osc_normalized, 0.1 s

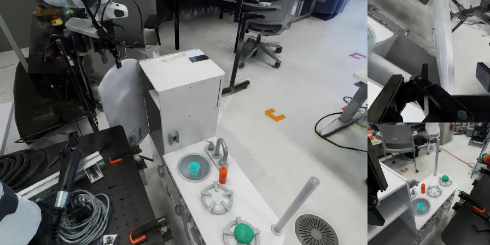R 349 455 446, -3 -2 -100, -62 78 0, 66. Camera 320 -346 865, 27 67 -70, 93 -37 0

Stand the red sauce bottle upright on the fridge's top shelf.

[0.036, -0.075, 0.029, -0.001, -0.015, -0.011, -0.50]
